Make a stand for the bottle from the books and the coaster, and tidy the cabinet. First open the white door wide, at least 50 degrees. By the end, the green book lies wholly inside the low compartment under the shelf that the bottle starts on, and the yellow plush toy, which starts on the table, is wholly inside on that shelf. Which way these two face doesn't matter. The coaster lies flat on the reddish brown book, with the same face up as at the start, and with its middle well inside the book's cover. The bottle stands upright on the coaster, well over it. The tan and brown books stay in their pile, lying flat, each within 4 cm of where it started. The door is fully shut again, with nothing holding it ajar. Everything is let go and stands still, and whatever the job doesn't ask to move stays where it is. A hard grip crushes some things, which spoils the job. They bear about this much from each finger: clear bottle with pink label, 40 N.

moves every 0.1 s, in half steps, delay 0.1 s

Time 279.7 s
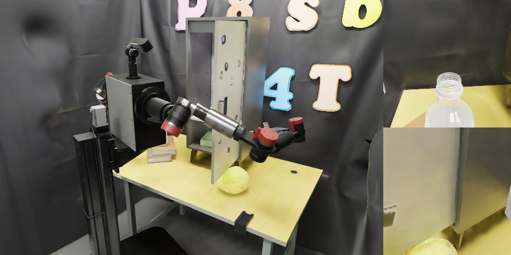C520 R586637591464525590593499537069e560610476 L438648708563500578578500437070e368632714

R577644558482532495500e485572571
R566650547482532497500e479570569
R552652536480530497500e471566565
R539650526480528499500e467562563
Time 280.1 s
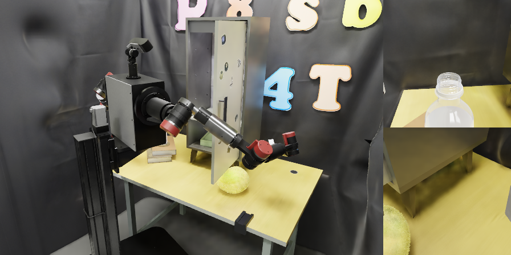C520 R604672603491541591599498511069e556626492 L438648708563500578578500437070e368632714

R523646517480524501500e463558558
R508640510480522501500e459554554
R496628504482520501500e460548544
R486616499484516503500e462538540
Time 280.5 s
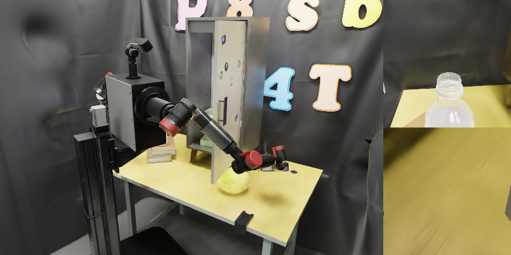C520 R607698605504552585600499496069e549636502 L438648708563500578578500437070e368632714

R482598497486512503500e466530536
R480578497488508501500e473524527
R482556497492506502500e479518519
R488532497496504502500e487510511
